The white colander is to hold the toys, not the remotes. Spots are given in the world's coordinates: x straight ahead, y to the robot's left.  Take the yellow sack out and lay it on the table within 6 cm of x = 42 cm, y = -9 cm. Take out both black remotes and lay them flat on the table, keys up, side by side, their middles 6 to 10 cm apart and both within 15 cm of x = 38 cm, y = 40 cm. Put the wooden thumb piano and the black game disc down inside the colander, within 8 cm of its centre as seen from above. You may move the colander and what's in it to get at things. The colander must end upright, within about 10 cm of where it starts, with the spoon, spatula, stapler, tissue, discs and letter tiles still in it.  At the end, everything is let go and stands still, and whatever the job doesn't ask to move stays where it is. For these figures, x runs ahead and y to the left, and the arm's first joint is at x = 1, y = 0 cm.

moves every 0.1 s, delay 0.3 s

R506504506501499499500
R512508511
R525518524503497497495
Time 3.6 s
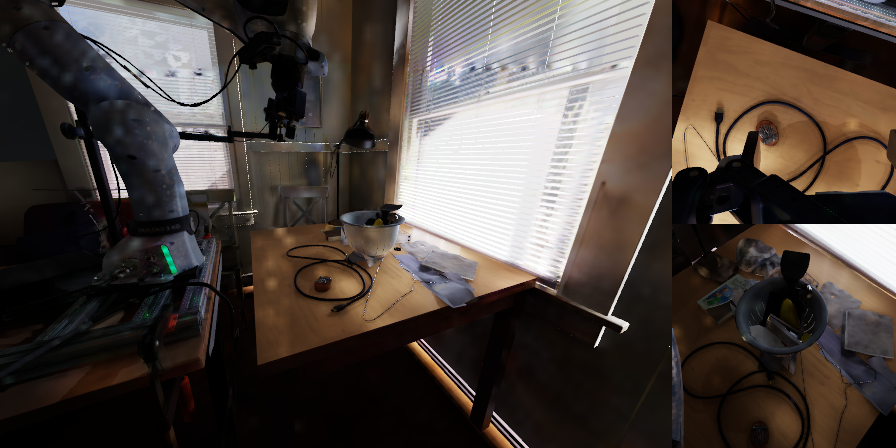C516 R461487397483598488434498575088e360407370

R534523532504496496495
R539527538505495496491
R539527538505495496500
R541526538505495495493
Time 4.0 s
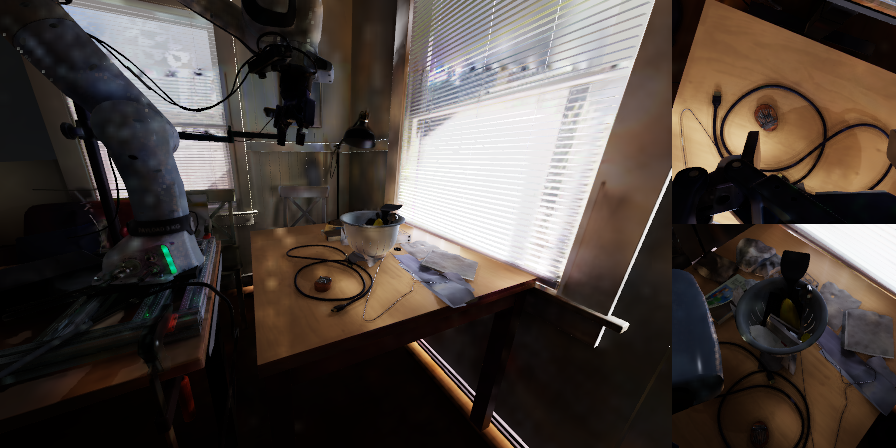C516 R468492403486599490431498573086e366405372

R540526538505495495500
R540526538505495496493
R540527538505495496500
R540526538505494496493
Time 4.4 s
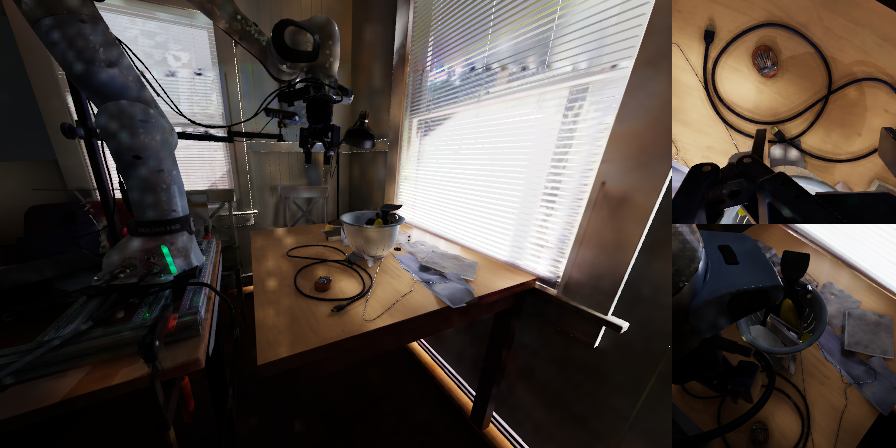C516 R484503419494600496426498567077e382402379

R540526538505494495500
R541526538505495495493
R540527538505495495500
R539526538505495496489
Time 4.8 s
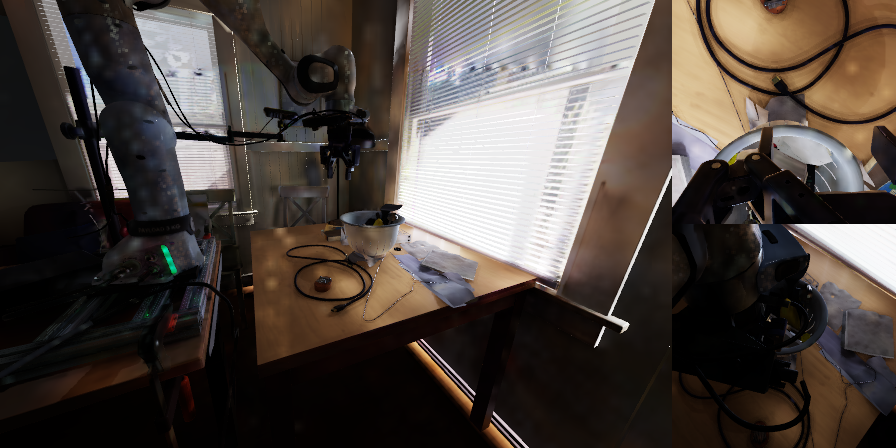C516 R501514434500600503420499561069e400402389

R539525538505495496492
R534521532504496497493
R528518527504497497500
R520511519503497498500
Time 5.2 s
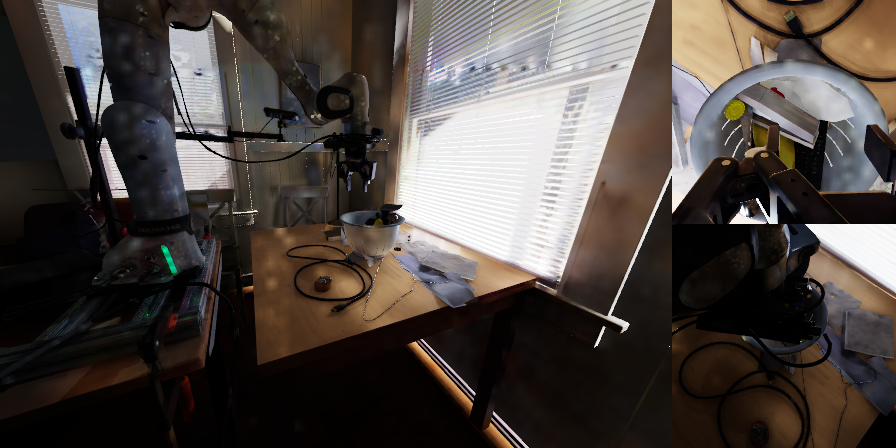C516 R517526449507599509416501554059e415407400

R516509515502498498500
R511506511501499499500
R508505509501499499500
R504502504
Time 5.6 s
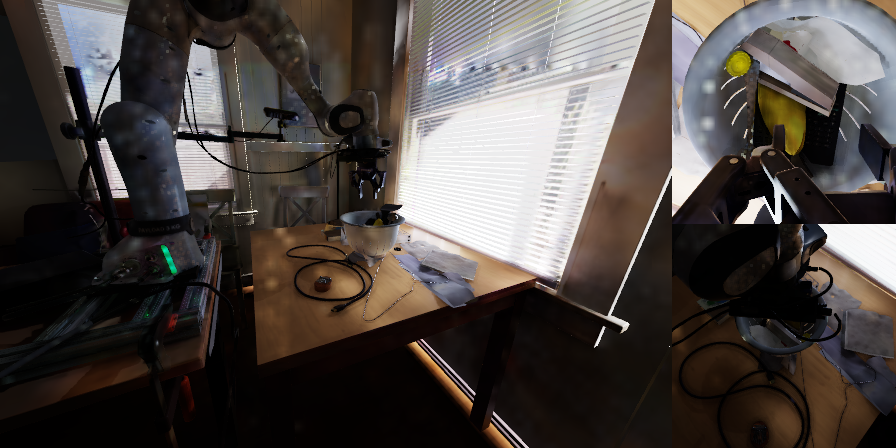C516 R528533459510598514414502551055e426414407

R502500501
hold
hold
hold
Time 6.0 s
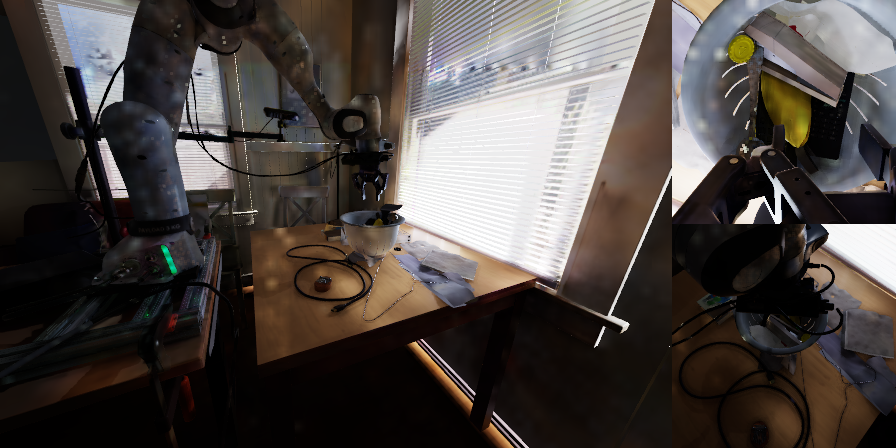C516 R531534462511598515413502550055e428416409

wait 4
R504509505503498497500
R509518510505496495500
R515534515508493492500
R520540519509491490500
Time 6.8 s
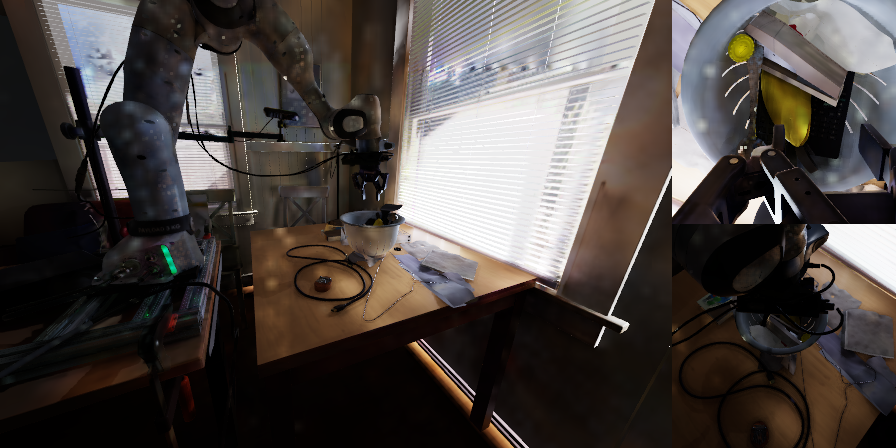C516 R531534463512598517413503549055e430417409

R518539519508493492500
R514535517505495495500
R511529515503497497500
R510529512
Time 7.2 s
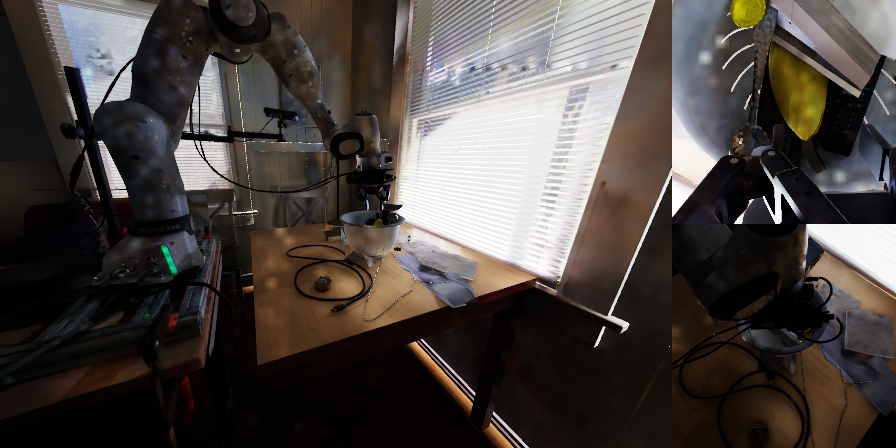C516 R537548468521594527409508541055e437423410

R507525508
R506518508
R504510505
R502508504
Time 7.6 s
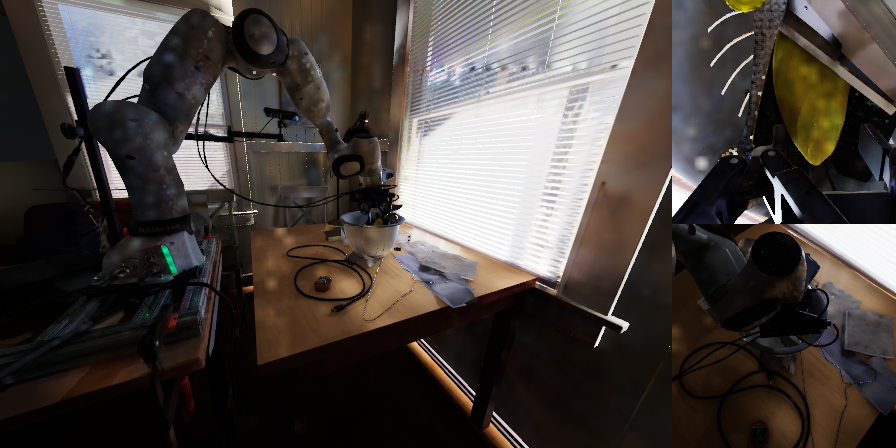C516 R541560473523592532408510538055e445432412

R501505502499500500460
R501503502499500500460
R501503501499500500460
R500502500500500500460
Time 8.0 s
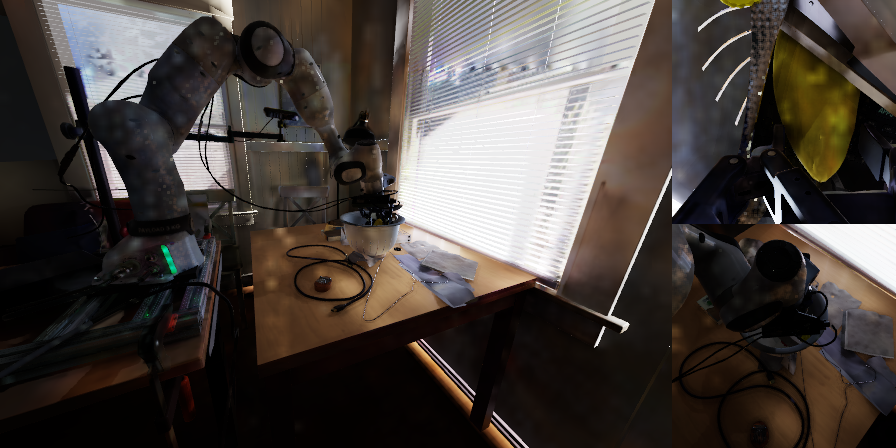C516 R542564475523592532408510538054e448436413

R501502500500500500460
R501502500500500500460
R501502500500500500460
hold
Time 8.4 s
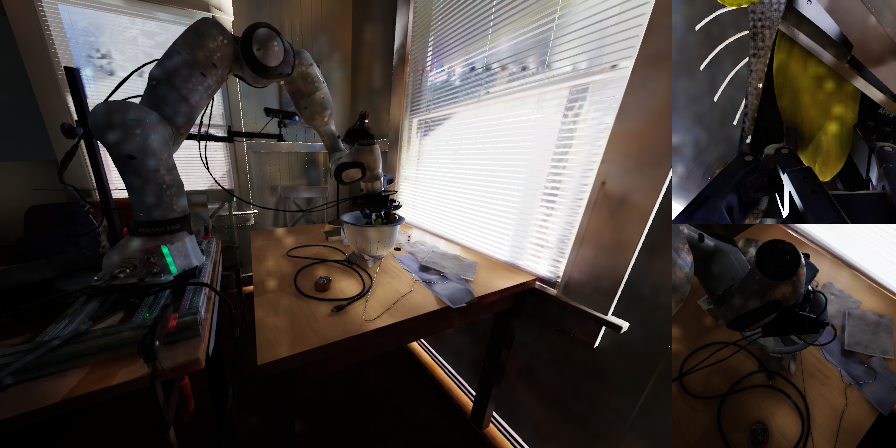C516 R542565475523592532408510538042e448436414

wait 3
R502494506
R503487513
R505478519
R504475520
R502471510497500502460
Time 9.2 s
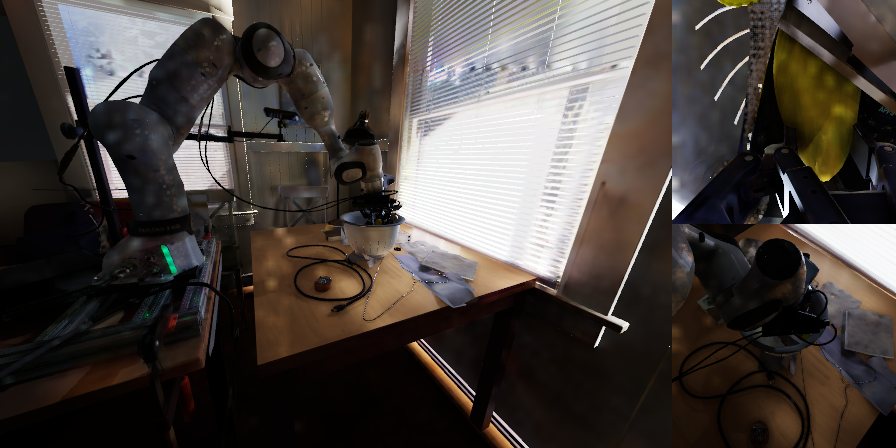C516 R543564476523592532408510538042e448436414

R500468503494499503461
R497459496491498505461
R496455494490498506490
R492463487490497506490
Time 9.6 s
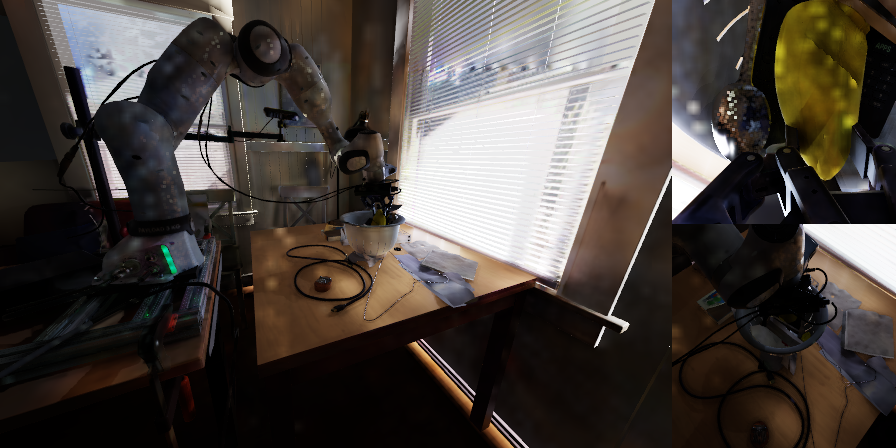C516 R545553483522593530408510537039e444433417

R489474482491496504490
R481491473491494503490
R475498466491491503490
R467503457490489503490
